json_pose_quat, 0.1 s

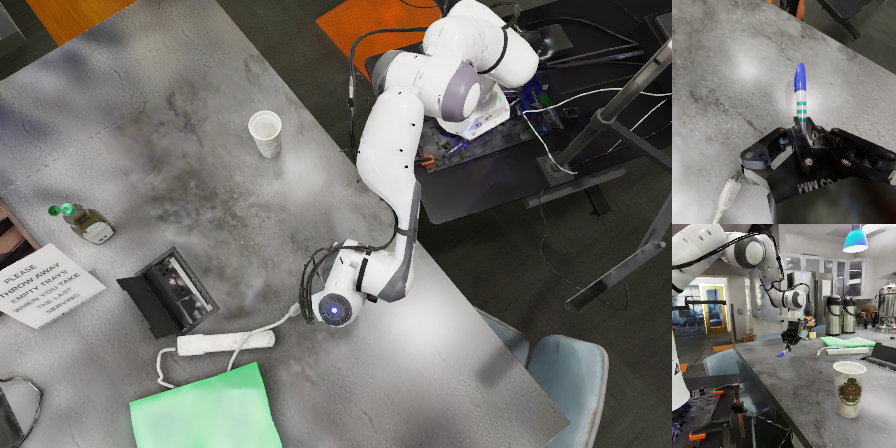R 465 389 72, -29 -27 -92, -72 69 3, 16. Camera 620 616 1429, -11 -28 -95, -94 33 1
{"arm": {"position": [0.465, 0.389, 0.072], "rotation": [0.190, 0.389, -0.899, 0.065], "gripper": 0.016}}

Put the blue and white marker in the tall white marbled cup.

{"arm": {"position": [0.467, 0.338, 0.144], "rotation": [0.128, 0.449, -0.884, 0.007], "gripper": 0.000}}
